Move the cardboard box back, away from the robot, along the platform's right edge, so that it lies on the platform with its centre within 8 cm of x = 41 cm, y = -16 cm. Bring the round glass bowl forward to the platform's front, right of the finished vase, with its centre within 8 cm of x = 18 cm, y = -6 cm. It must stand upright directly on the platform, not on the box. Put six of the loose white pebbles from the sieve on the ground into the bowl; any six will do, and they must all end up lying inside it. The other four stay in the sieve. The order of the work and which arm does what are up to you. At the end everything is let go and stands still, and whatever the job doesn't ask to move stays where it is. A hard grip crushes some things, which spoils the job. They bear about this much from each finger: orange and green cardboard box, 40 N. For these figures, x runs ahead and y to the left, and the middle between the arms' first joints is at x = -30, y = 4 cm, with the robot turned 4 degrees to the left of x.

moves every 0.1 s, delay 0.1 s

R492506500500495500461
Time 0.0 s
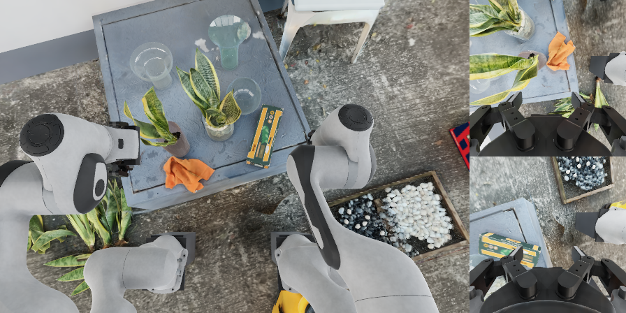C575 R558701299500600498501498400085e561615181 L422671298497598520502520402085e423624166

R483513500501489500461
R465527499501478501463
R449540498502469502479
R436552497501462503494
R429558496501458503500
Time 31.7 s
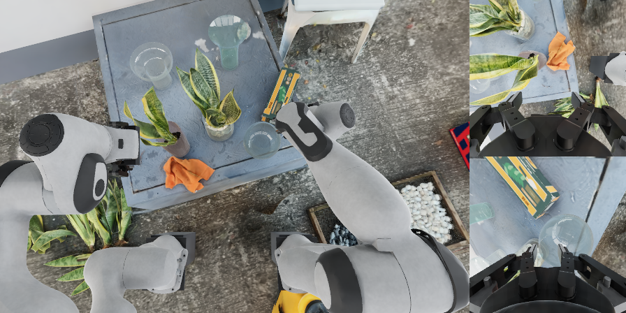C575 R541723335461588526533540414038e559607224 L422671298497598520502520402085e423624166

R561527450489511487500
R563542458488511487500
R564551462487511486500
R565553464487512486500
R565555465488512485500
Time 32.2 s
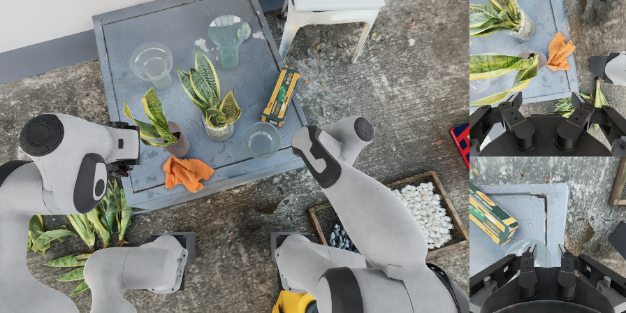C575 R567736319480597514527519406038e560607219 L422671298497598520502520402085e423624166

R563555463489511485500
R561554461489511485500
R559553458492511489500
R557551457495512492500
R556549455498512496500
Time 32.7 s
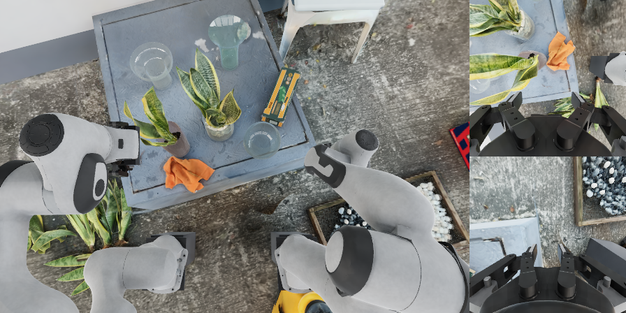C575 R590754305498600501517501402038e565608230 L422671298497598520502520402085e423624166

R557548452500513498500
R556546449501512499500
R556546447502511499500
R555545445502511499500
R554544444502511499500
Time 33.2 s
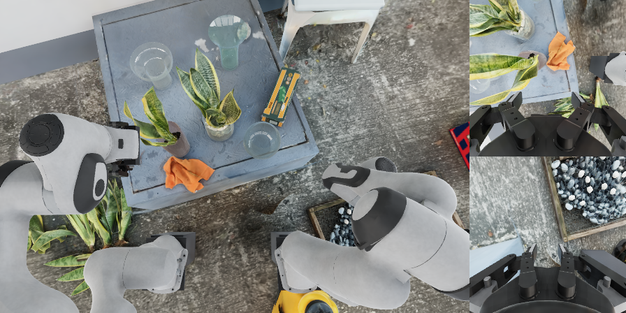C575 R616773283499600498501498400038e581614241 L422671298497598520502520402085e423624166

R553543443502511498500
R553542444502511498500
R553541445502511498500
R553541444501511499500
R552542447501511498500
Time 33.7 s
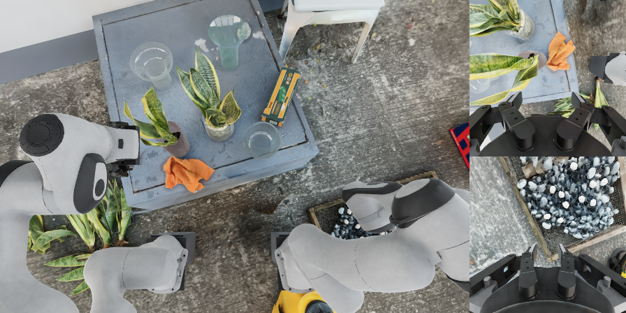C575 R634786260499600498488498401038e601623242 L422671298497598520502520402085e423624166

R550543450502511498500
R540549463502508497500
R531554474502505498500
R520549490501502498500
R512543501
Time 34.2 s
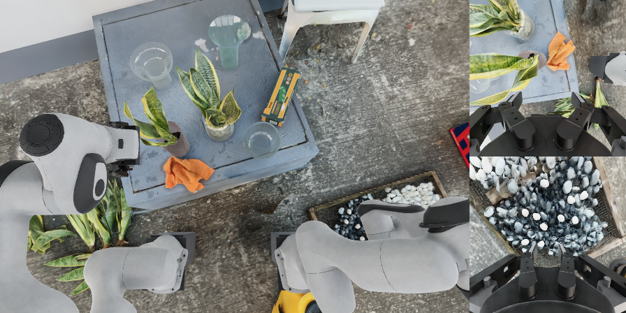C575 R649803240498600499476498403038e621637234 L422671298497598520502520402085e423624166

R509530508501499497500
R507519509502499496500
R508508508501499496500
R507500507501500496500
R507497506501500496500
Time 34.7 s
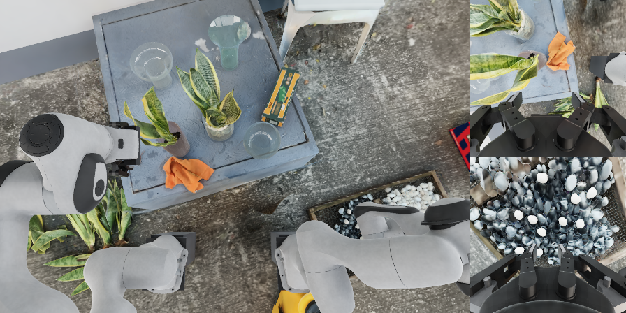C575 R649814240497600499476498403038e629649235 L422671298497598520502520402085e423624166

R507495506501500496500
R506495506501500496500
R506496506501500497500
R504496505
R502497504
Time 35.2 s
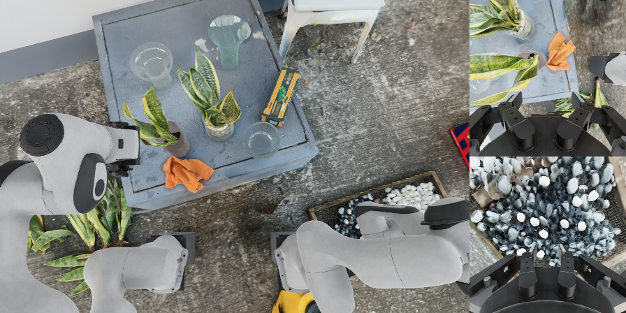C575 R651814241499600499476499403038e629649235 L422671298497598520502520402085e423624166

R501497502
R500498501
R500498500
R500498500
R500498500
R500498500
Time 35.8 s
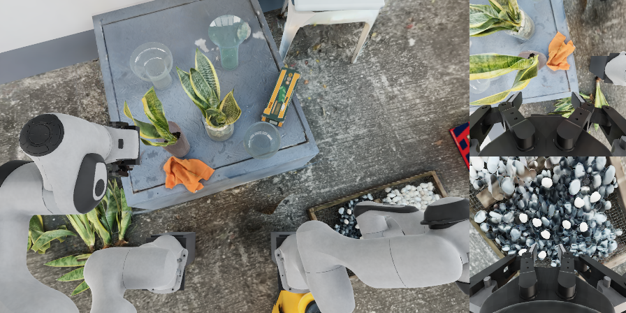C575 R651813242500600500477500403038e629649235 L422671298497598520502520402085e423624166

R500498500
R499498499
R499499499
R498499499
R498499499
R498499499
R498499499
R498499499
R498499499
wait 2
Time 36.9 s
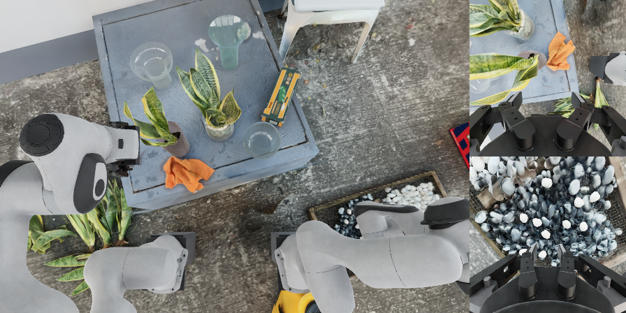C575 R651813242500600500476500403038e629648235 L422671298497598520502520402085e423624166

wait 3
R502507499500497500500
R503514500500494500500
R505526500500489500500
R506536501500485500500
R507537501500486500500
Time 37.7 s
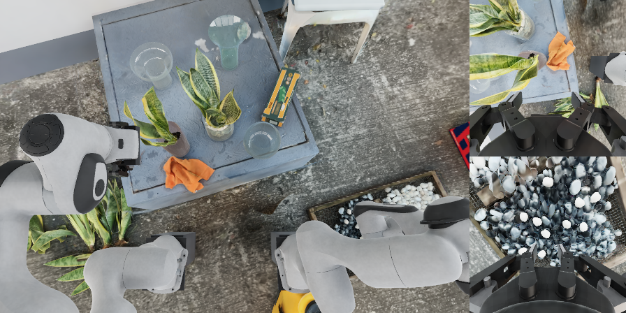C575 R651814242500600500480500402038e629649236 L422671298497598520502520402085e423624166

R508539501500489499500
R509537501501491499500
R509534501501492498500
R509528501502493498500
R508525501502494497500
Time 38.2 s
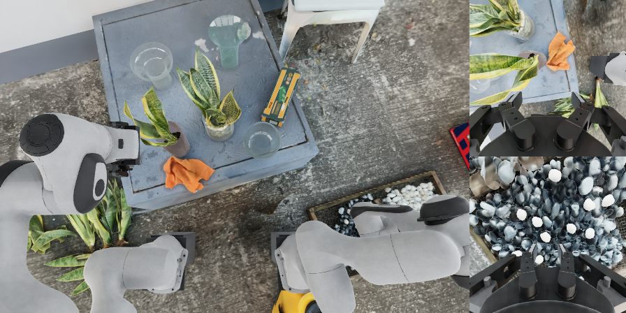C575 R651822242498600499489498401038e633657237 L422671298497598520502520402085e423624166

R507523501502495497500
R507522501502496498500
R506522501501496498500
R507523501501496498500
R506523501501496498500
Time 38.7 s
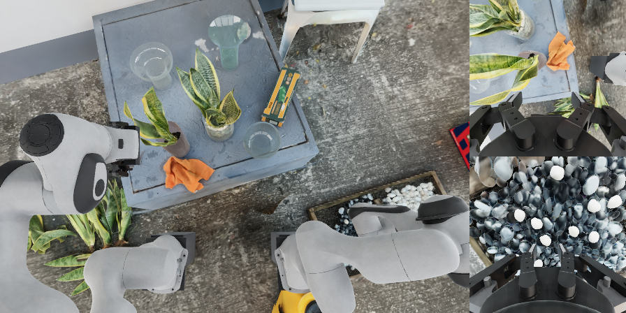C575 R652827242498600498490498400038e634661238 L422671298497598520502520402085e423624166

R506520501502497498500
R505517502502497498500
R506515502502497497500
R506513502502497497500
R505512502502497498500
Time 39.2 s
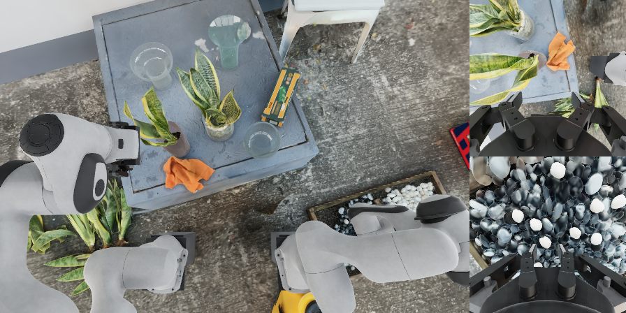C575 R652829242499600498491498400038e635664238 L422671298497598520502520402085e423624166

R505512501502497498500
R504512501501497498500
R503509500
R502506499
R501502500
